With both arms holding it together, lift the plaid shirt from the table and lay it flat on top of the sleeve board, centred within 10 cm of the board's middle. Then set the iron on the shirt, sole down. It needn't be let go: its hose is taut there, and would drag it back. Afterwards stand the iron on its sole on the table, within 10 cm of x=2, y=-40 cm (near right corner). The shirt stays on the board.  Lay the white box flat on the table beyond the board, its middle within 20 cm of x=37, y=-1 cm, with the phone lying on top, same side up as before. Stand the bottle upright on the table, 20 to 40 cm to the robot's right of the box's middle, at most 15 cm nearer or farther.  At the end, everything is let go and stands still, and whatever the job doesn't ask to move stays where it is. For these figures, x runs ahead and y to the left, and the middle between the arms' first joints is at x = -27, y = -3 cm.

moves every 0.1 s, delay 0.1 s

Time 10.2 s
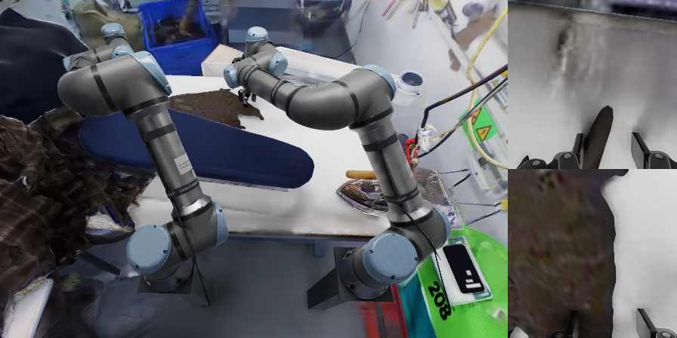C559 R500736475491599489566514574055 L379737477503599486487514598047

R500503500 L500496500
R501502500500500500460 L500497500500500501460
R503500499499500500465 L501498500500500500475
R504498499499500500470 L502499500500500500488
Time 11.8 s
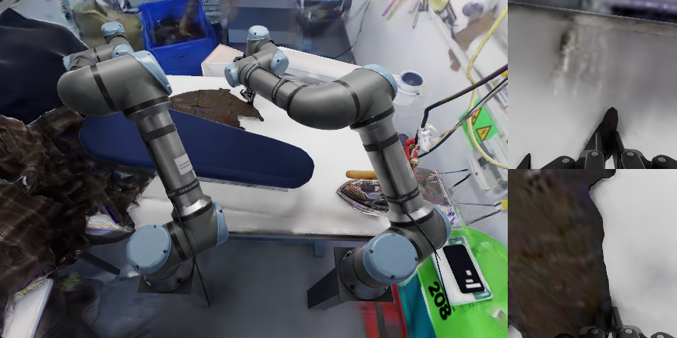C559 R501735476491599489566514574009 L379735477502599487487513598011

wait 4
R499490502501500500490 L502489502
R498479504502500501490 L504478504502500500490
R497467506 L506466507
R496458508503500502490 L508456509504500501490
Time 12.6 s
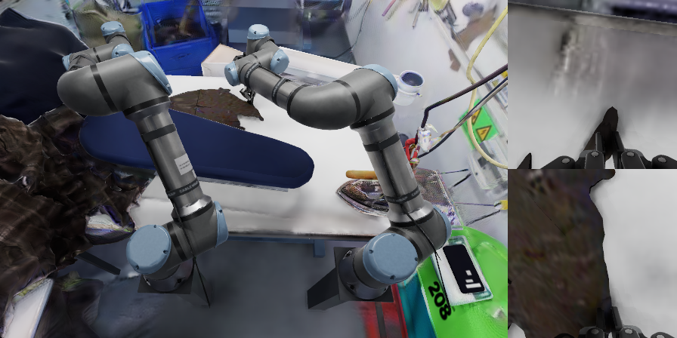C559 R501733476490599490566514574009 L379733477502599487487513598011

R495453509504500502490 L509450510505500501490
R496451509505500502490 L509447510505500502490
R495441509506500503490 L510438510507500502490
R495433509508500503490 L510429510509500502490
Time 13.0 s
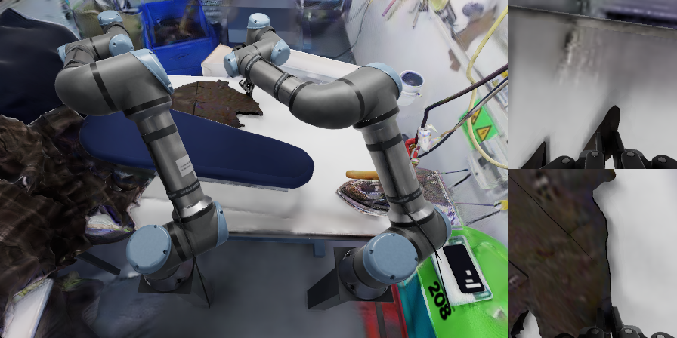C559 R500721479489599493566512574009 L381722480501600490487510599011

R494421508510500504490 L511418510511500503490
R494412508511500505490 L511409509513500503490
R494405507512500505490 L510402508513500504490
R494401506512500505491 L509397507513500504490
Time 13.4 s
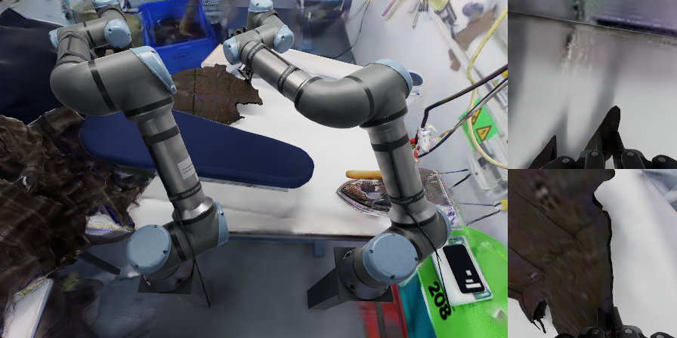C559 R498702481485599502565509575009 L383703482498600499487501599011

R496397504511500505491 L507392506512500504490
R497393502510500504491 L505389504512500503490
R498390501510500504491 L504386503511500503490
R499388500509500504491 L503385501511500503490
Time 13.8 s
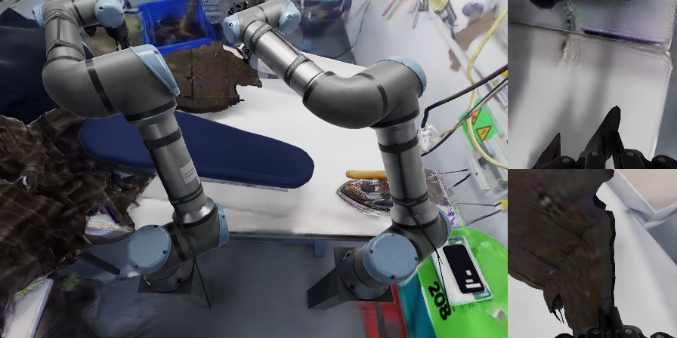C559 R497677482481598511565505576009 L384678483495600508487491599011

R498390490508500503491 L501387491509501502490
R498392480507501503491 L500389481508501502490
R496411454504502502491 L498408460504502501490
R495429431500503500491 L496426442501503501490
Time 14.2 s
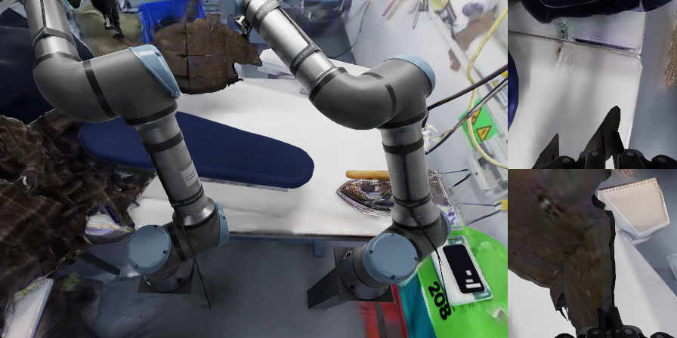C559 R497651480478596517565502576009 L384653481493599515488484598011

R493454411497503499491 L495450425497503500490
R492474397494504498491 L494469414495504500490
R492488390493504498491 L494483407493504499490
R492496386492504497491 L494491403492504499490
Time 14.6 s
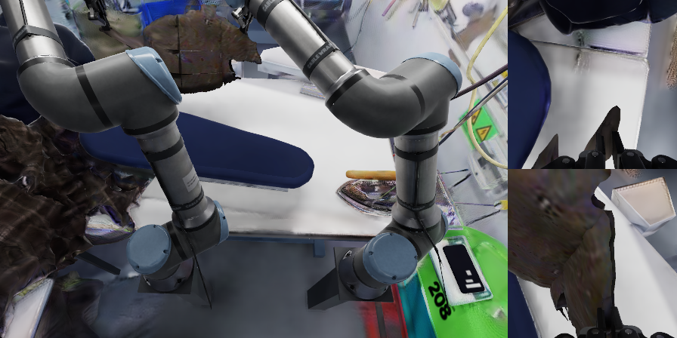C559 R495640458479597515568503574009 L384641463494599513490487599011

R492499384491504497491 L494495401492504499490
R492501383491504497491 L494497400491504499490
R492502383491504497491 L494498400491504498490
R492503382491505497491 L493498400491504498490
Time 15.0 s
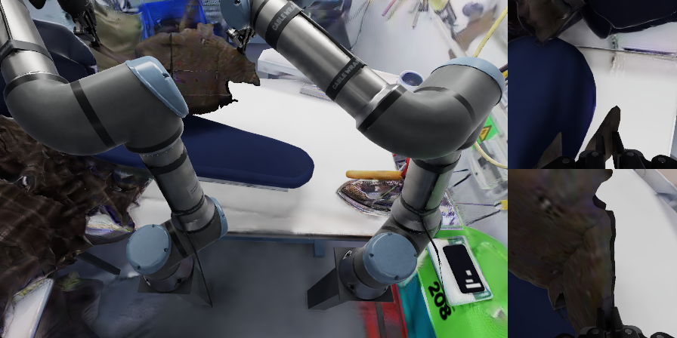C559 R494639430482598509570507571009 L383640439496600506494494600011

R492503382491505497491 L493498400491505498490
R492503382491505497491 L493498400491505498490
R492503383491504496491 L494499400491505499490
R492503383491504496491 L494499400491504499490
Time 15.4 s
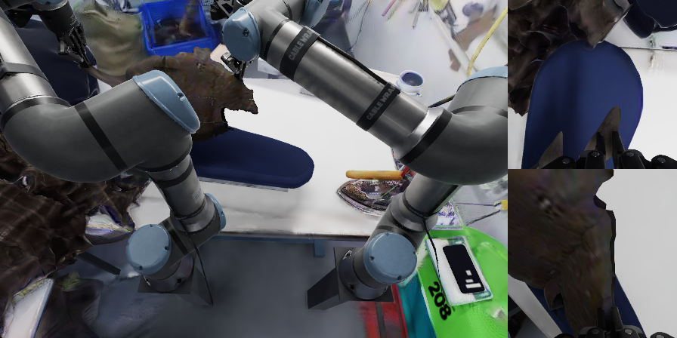C559 R493639402484599503573510567009 L382640415498600498498502600010

R492503383490504496491 L494500401492504499490
R492503383490504497491 L494500402492504499490
R495521402491504497491 L497517419492504499490
R498538422493504497491 L499534436493504499490
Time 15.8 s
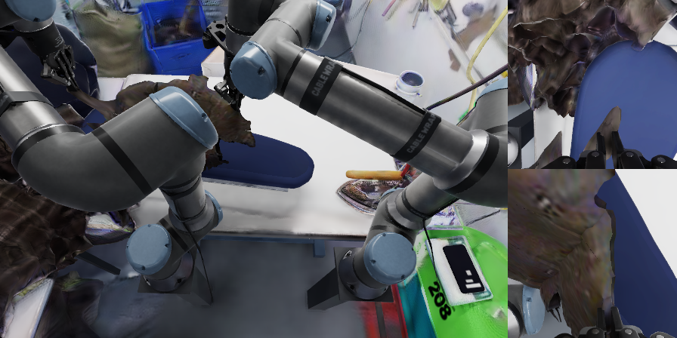C559 R491640374487599495576513564009 L381641392499600491501509600010

R503553465495503498491 L505549474495503499490
R508563501497502499491 L508559507497501500490
R513561535 L513558539
R517556559 L517554561
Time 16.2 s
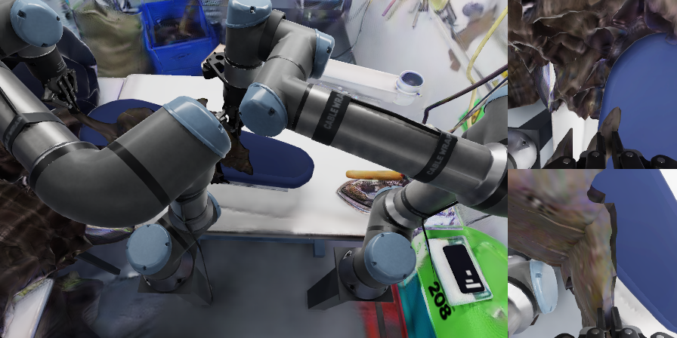C559 R492652367488599492578514562009 L382653387500599487504513599010

R519553573 L519550574
R521551580 L520548581
R521550574 L518546576
R520549567 L515545569
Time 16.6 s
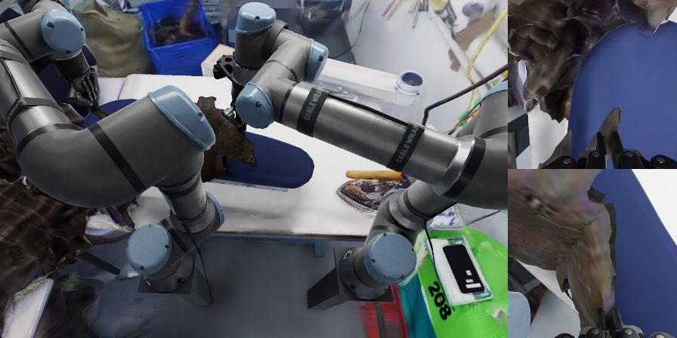C559 R496664384489599492578514561009 L385665404499599486503514599009

R518549555 L511546558
R517550546 L508547549
R516552536 L504549540
R515554530 L502551534
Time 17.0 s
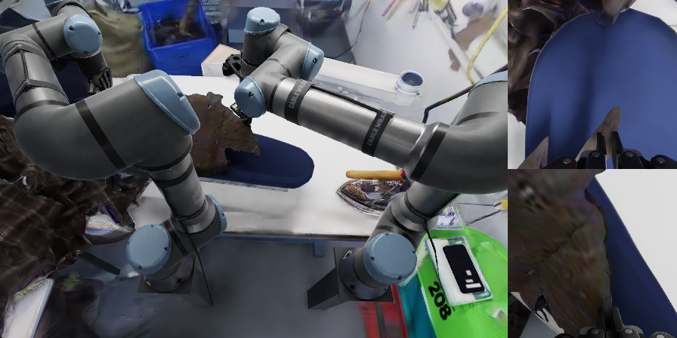C559 R500675398488599492578514561009 L387676418499599486503514599009

R514553525 L500550528
R514552521 L499549525
R511540515 L500536517
R508528510 L500524511
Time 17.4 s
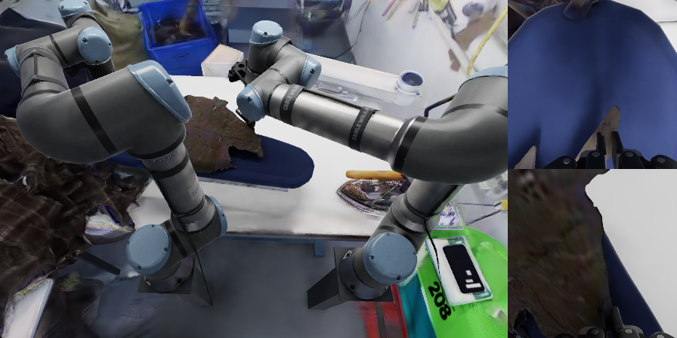C559 R502687404488599492578514562009 L387688425499599486503514599010

R505517505 L501513506
R503510502 L501506503
R502506501 L501503502
R501504500
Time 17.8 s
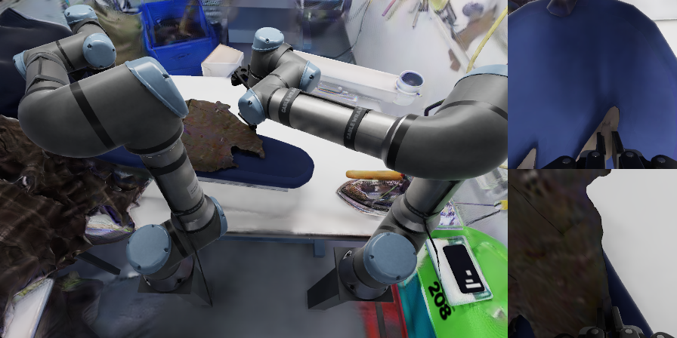C559 R503691405488599492578514561009 L387692426499599486503514599010

R501503500
hold
hold
hold
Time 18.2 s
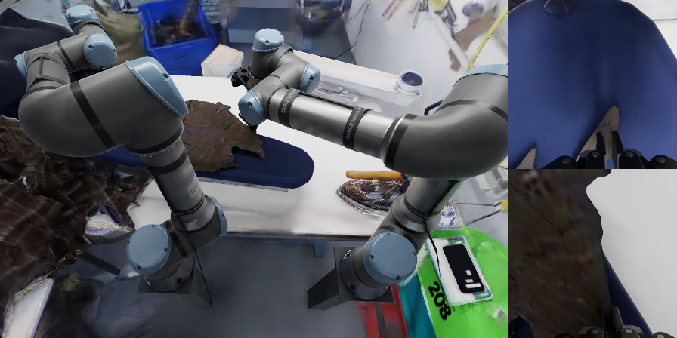C559 R504692405489599491578514561009 L387692426499599486503514599010

hold
R500499500500499500540 L500499499500500500540
R500499500500499500540 L500499499500500500540
R500499500500500500540 L500499500500500500540
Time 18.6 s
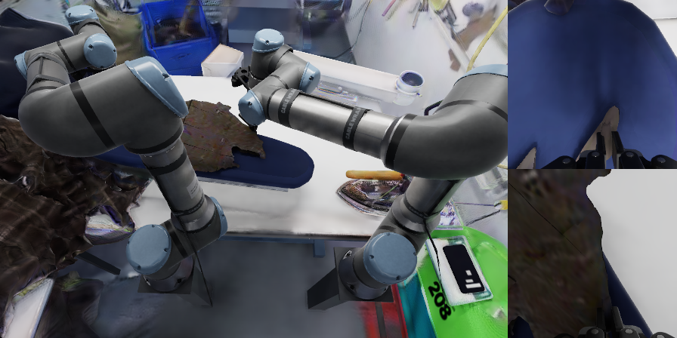C559 R504692405489599491577514562009 L387692426499599486503514599010

R500499500500500500540 L499499500500500500540
R499499500500500500540 L499499500500500500540
R499499500500500500533 L499499500500500500531
R499499500500500500519 L499499501500500500517
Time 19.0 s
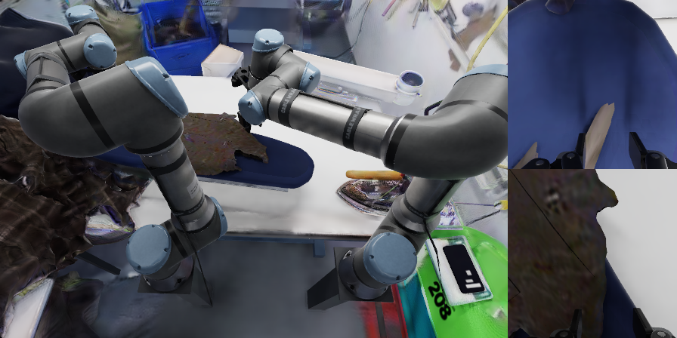C559 R504692405489599491577514562049 L387692426499599486503514599050

R499500500500500500518 L499499501500500500509
R500500500500500500510 L499500501500500500508
hold
hold
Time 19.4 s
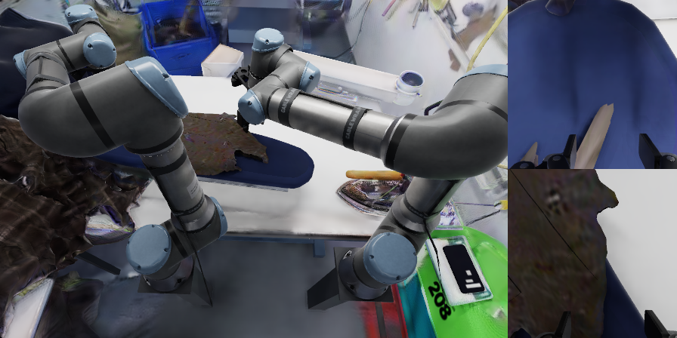C559 R504691405489599491577514562068 L387691426499599486503514599059

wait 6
R500499500 L501498499
R500497500 L501496499
R500483499 L501482499
R500469499 L501468499
R501445499500501500500 L500448500
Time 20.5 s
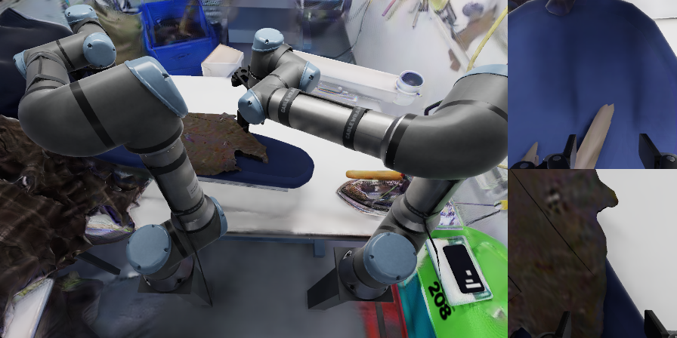C559 R504690405489599491577514562068 L387690426500599486503514599059

R502427499501502500500 L500433500
R511426494502511498500 L500422500
R521430488504520496500 L500415499
R533450482506532494500 L501420499
